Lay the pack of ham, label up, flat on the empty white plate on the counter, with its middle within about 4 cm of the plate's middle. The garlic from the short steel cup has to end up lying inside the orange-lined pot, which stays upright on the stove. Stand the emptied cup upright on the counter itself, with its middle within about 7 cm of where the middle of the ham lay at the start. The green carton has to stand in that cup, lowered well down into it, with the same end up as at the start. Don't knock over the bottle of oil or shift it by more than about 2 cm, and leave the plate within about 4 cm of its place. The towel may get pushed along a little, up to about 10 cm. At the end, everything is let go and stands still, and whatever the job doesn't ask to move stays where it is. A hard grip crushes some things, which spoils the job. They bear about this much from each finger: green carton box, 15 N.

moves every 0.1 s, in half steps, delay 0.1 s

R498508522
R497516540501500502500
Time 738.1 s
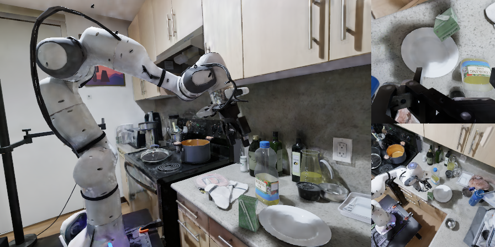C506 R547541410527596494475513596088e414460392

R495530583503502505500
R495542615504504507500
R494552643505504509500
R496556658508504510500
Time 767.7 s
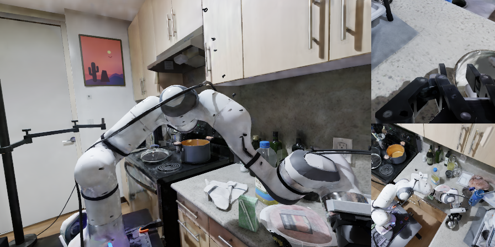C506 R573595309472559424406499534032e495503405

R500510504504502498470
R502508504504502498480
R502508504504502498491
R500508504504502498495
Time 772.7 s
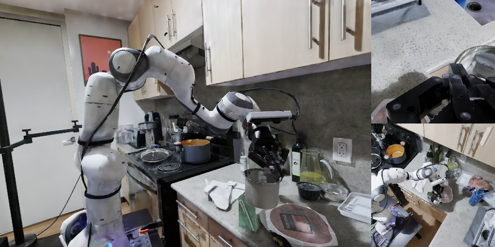C506 R563554376504562422400498493005e452466409

R448474659509466495495
R452474657507468496495
R454474656506468494495
R456472657506468494495
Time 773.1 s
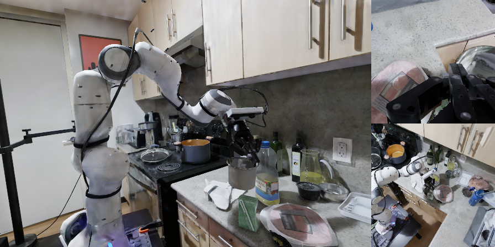C506 R556551402519565426403499474005e443462405

R458472656506468494495
R458472656504468495495
R458474656505468497495
R459476657505468497495
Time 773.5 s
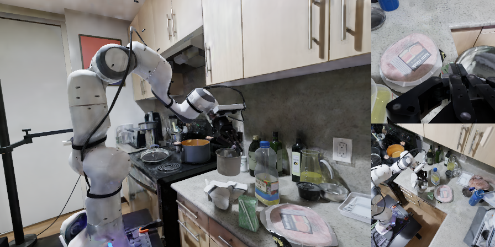C506 R551548427534567433410502456005e438461405

R460478659508470498495
R464478662509470500495
R468478666513472502495
R473480670516472505495
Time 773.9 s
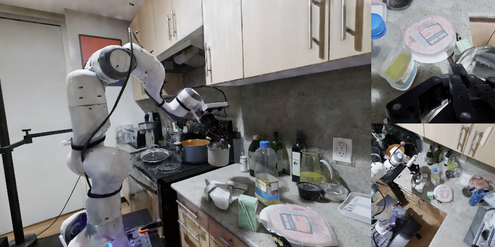C506 R544545450546567442419504441005e436461407

R479484676518474508495
R482490682521474509495
R485494684522476511495
R485496689523476512495
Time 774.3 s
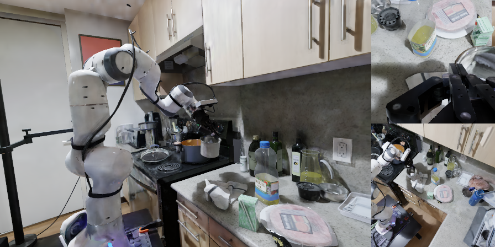C506 R538542474552573455429508431005e435462411

R488498689524478514495
R487498692528478517495
R488500694530480518495
R489500696531480519495
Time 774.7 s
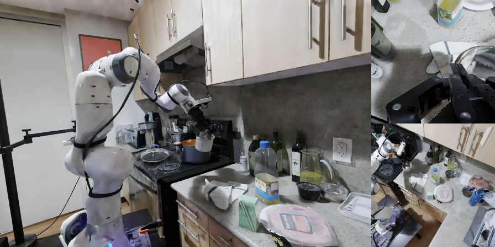C506 R533541500552580471437514424005e437464418

R492500696534482520495
R491500699534482520495
R493502698534482520495
R494502700534480520495
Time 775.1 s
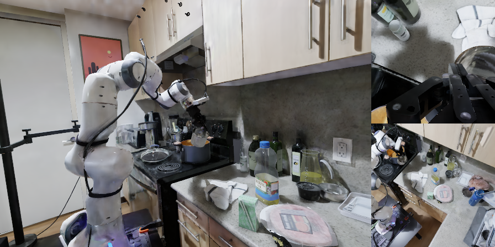C506 R528540525547588490443521420005e440467428

R495504702535480522495
R497504701535480522495
R497502701537482521495
R497502698537482521495
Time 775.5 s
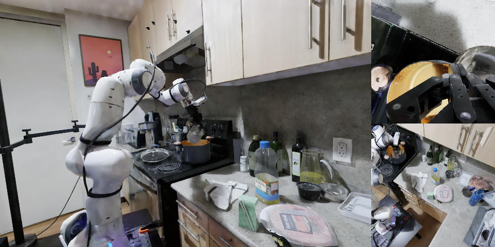C506 R524539551538592508449528419005e444474438

R499502684534484520495
R503504670531484519495
R508504642527488515495
R511504619523490512495
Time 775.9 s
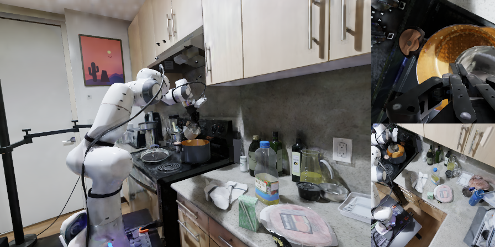C506 R520538573529593524454536419005e449483449

R513504582516494509495
R514504554512496509495
R513504532508498507495
R512502521507498508495
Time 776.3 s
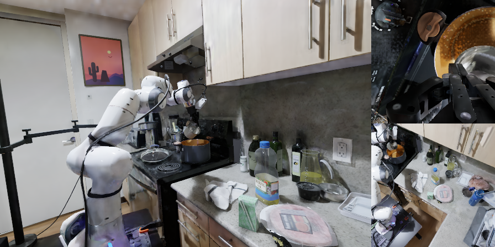C506 R520539584527591531455540420005e452491455

R509502516504500507495
R508504514504500507495
R509504511503500505495
R508502510
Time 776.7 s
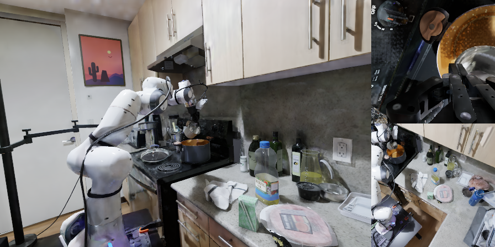C506 R521539585525591532455540420005e453493456

R504498507
R499496503
R496496502
R496496497
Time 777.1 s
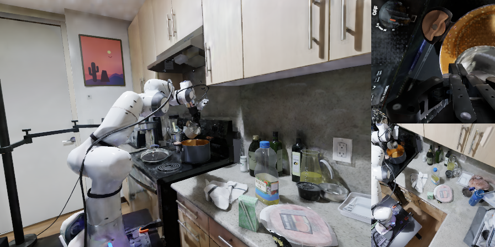C506 R522539586524591533454540421005e455495457

R498498496
hold
R498500496
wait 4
R496518497501500502495
R494534497
R491566496505500504495
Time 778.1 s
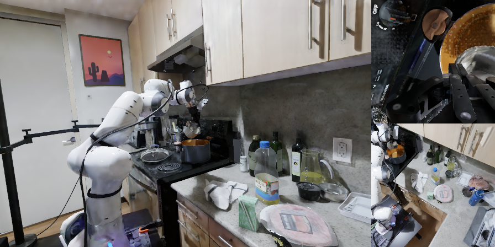C506 R521540586523592533454540421005e455495457

R487588498510500506495
R486604496514500508495
R484610491515502510495
R485598485517502514495
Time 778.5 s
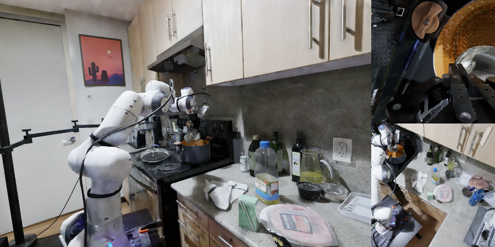C506 R520553588521591536454541422005e455494456

R484586484519502514495
R486572483521500518495
R489564483524500519495
R492552482529500523495
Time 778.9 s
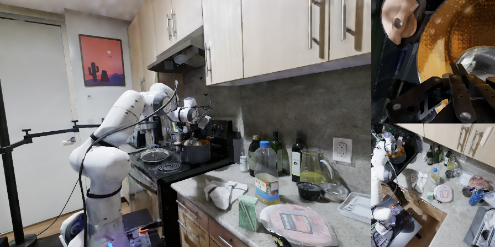C506 R519568588514589543449544426005e458494454

R494542481532500526495
R496530480536500528495
R499524478540500531495
R501512481542502531495
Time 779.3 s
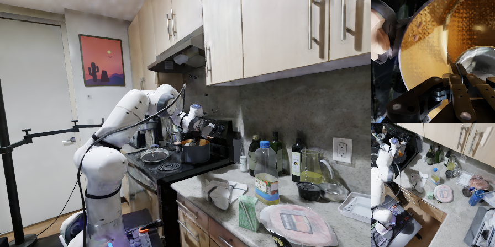C506 R518576586501583556443546432005e465494449

R503504485543502533495
R503490489545502532495
R503476494546504534495
R506470499539504529495
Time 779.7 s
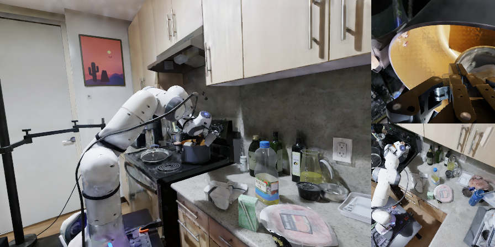C506 R518576583486568572434548442005e475495440

R507470501531504524496
R507474505526504518495
R504474507525504516496
R501476506523504517496
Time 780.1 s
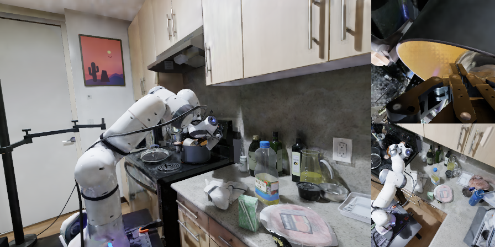C506 R519572582478554581428547449005e484499432

R505476504523504517496
R505476502523504517496
R504476500523504517496
R501476497523504517496
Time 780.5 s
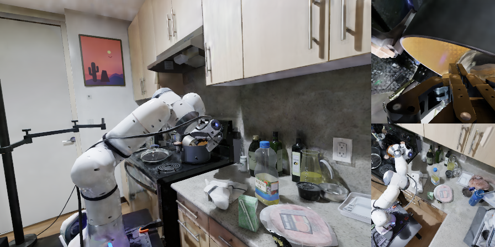C506 R519568583474543587423545455005e489504428

R500476496523504517496
R498476496523504517496
R497476495523504517496
R500484496517504514496
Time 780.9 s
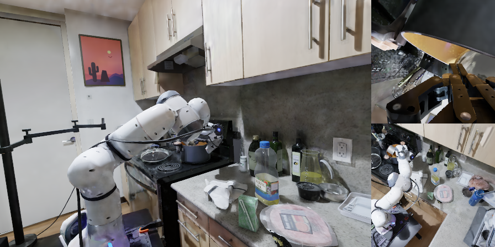C506 R518565582471531591419543460005e493509424

R501490497511504508496
R502496499505504504496
R501496502
R502478504493502492496
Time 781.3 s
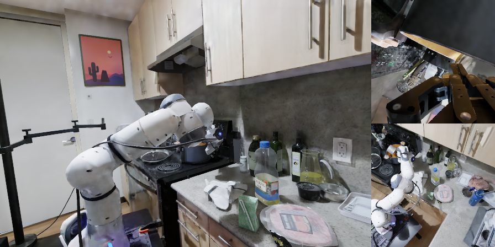C506 R518563582470524592417541462005e496512421

R503462505485502485496
R507440508471502473496
R508422510456504462496
R508420507448504456496
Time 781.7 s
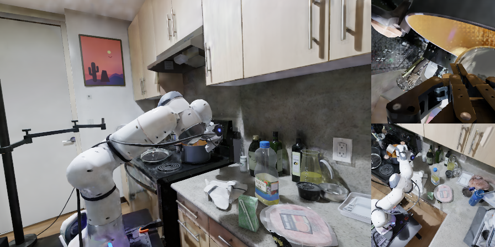C506 R518559583471529591419544460005e493508423

R508416502446502452496
R512420493446502452496
R519430485447504454496
R524440482447504454496
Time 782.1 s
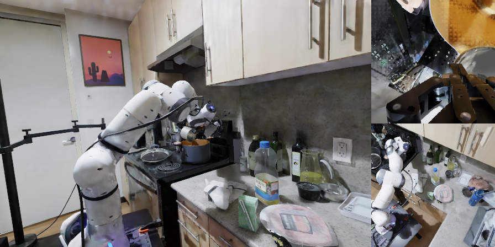C506 R516549585479555581431550448005e478492431

R524446482450504455496
R524450485454504459496
R522454486456504462496
R521462488465506469496
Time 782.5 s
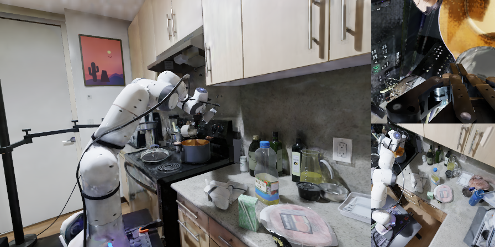C506 R517541584492575565443550435005e467485437

R522468490472506474496
R521480493481506483496
R521490493488506491496
R521496493493506495496
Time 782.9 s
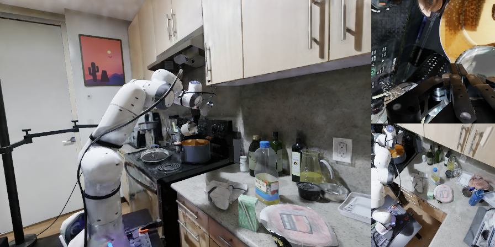C506 R517537583501583556449548429005e463484441

R521498493494506497496
R519500497495506496496
R515500498495506496496
R510500501496506497496
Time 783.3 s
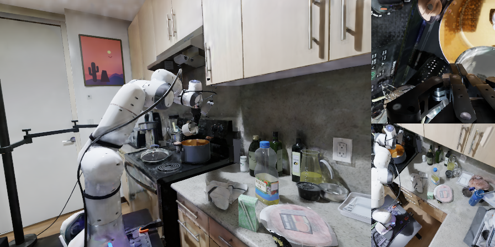C506 R519537582503584554449547428005e462484441

R505500502
R504500503
R504502503
R504502503
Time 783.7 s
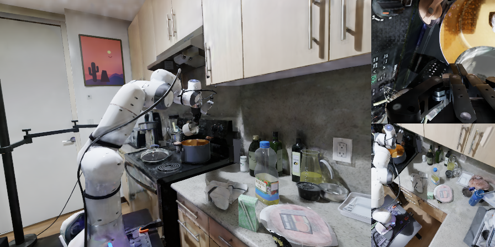C506 R519536582505585553448547429005e462485442

hold
hold
hold
hold
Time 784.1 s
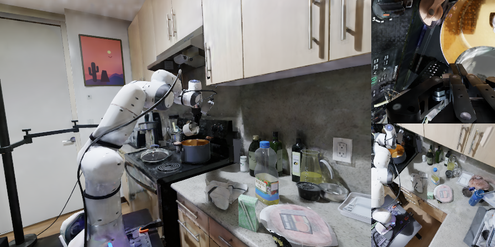C506 R520537583505585553448547429005e462485442

hold
R497502481497498495496
R497506465491496489496
R494512430481492478496
R488516399472488470496
R482518368464486460496
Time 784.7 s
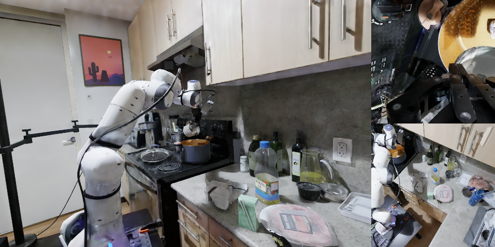C506 R521538580508587549451547426005e461484441

R479518350460484456496
R475520335459484454496
R474524329458484453496
R475534331458484453496
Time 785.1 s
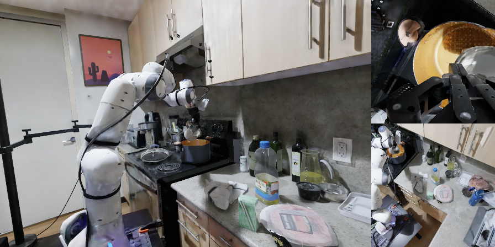C506 R520540565524591534466541415005e454475434

R477544334458486453496
R478566345460486453496
R480582356463486454496
R483606370465486453496
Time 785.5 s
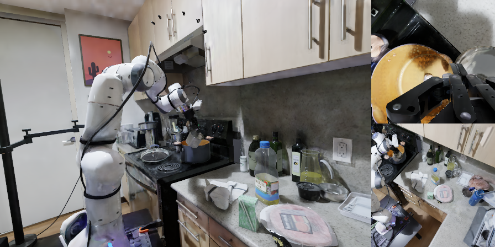C506 R520546545545588516481527406005e445468427

R486624384469486453496
R488638395470484455496
R487646402470482455496
R486646416474484462496
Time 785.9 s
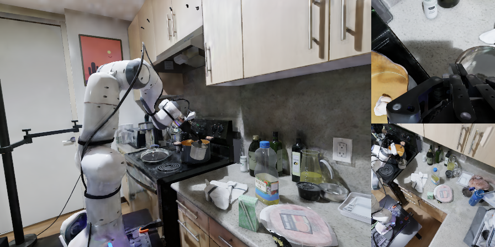C506 R521562530567575504491513401005e442467425

R485646428475486468496
R485636449481492478496
R487626468488494486496
R486602483492496493496
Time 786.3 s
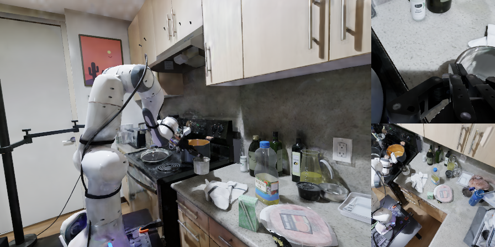C506 R521582521579561500498503400005e445470430

R488582486495498498496
R487558489
R489540492
R489526492
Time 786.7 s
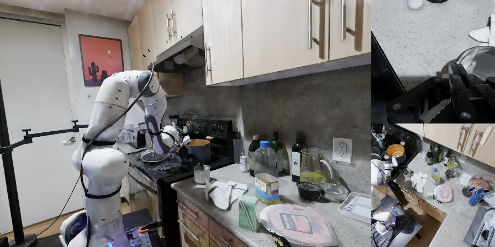C506 R521593520581559499499500400005e448474436

R489518492
R488516491
R487514489
R487514489
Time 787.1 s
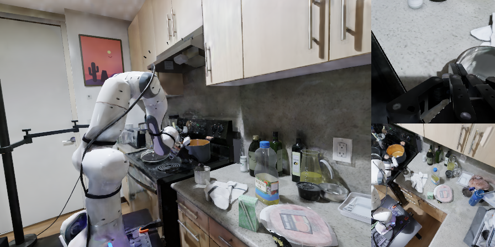C506 R521594521581559499498501400005e449475437

R487514489
R487514489
R489510488
R492506490
R492506490
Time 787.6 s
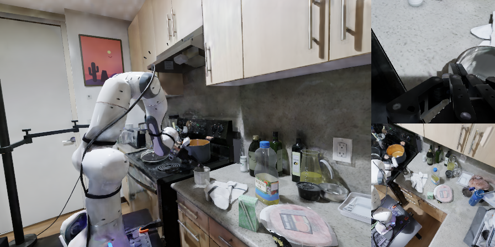C506 R520595520581559499499500400005e449475437

R492506490
R492506490
R493506492
R494506494
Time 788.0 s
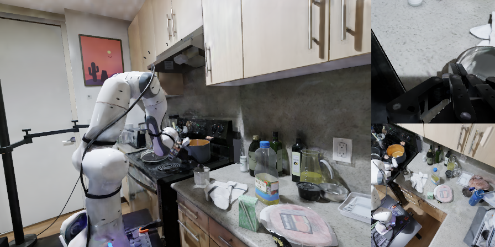C506 R520595520581559499500499400005e449474437

R496506497
R497506499
R498506501
R498506501
R498506501
R498506501
R498506501
R498506501
R498506501
R498506501
R498506501501500502528
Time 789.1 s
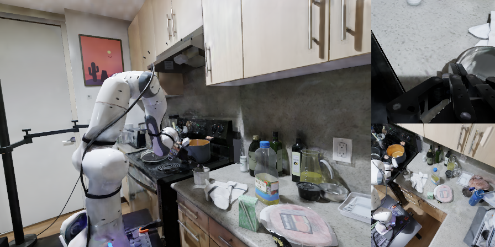C506 R520595519581559499500499400005e448474437

R498504501501500502528
R498504501501500502527
R505492504499500498516
R505466509501500497506
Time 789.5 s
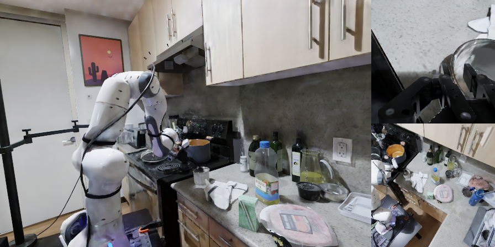C506 R518598518579561499500500400029e449474436

R502446508
R497418506
R490394503
R501392465501504506504
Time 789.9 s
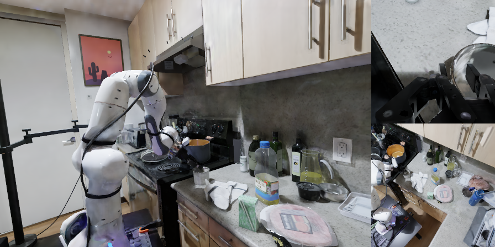C506 R518593519579561499498501400032e447473434

R513398424504510516500
R532414380507518526509
R545424350509520529506
R550432335510522531510
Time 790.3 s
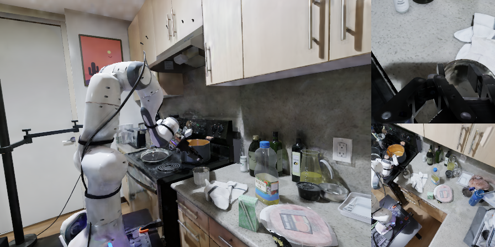C506 R521582511572569495490504401039e442467424

R547438332511522533505
R541448334511520533508
R536456338511520533500
R534470337510518531507
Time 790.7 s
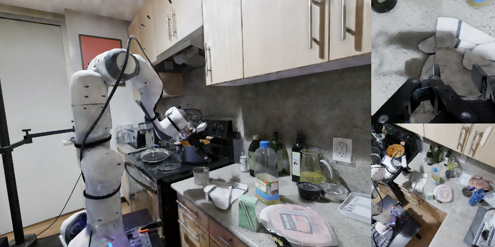C506 R531574487557582491474508404049e435462411

R532480338508518532500
R530492339508516532506
R529500342510516531500
R530506344510516531505
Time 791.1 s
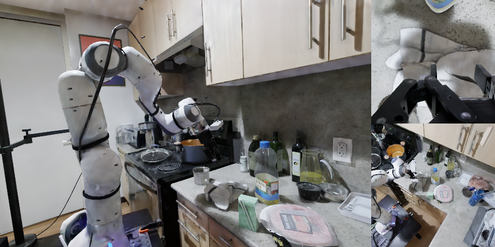C506 R538572463541591491460509409056e431460402

R530510344510514531500
R530512344509514534505
R530512344508516535500
R530510348508516535505
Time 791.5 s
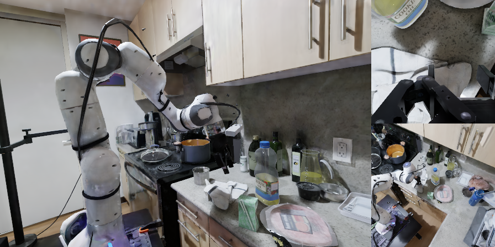C506 R544574439526596495448509415061e431460397

R536508354508514535500
R537510372505512534500
R536512387504510532500
R530512415502506529500
